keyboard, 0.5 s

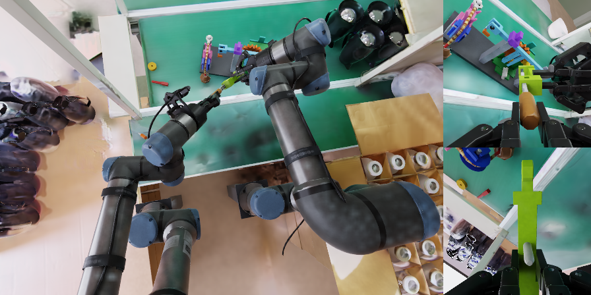R 113 711 374, -66 75 -7, 57 43 -70, 18. L 32 670 281, 49 50 71, 66 -75 7, 19. Camera 994, 8 99 15, 100 -8 0

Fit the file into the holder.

R> x18 L> a8 r8 s12 x19
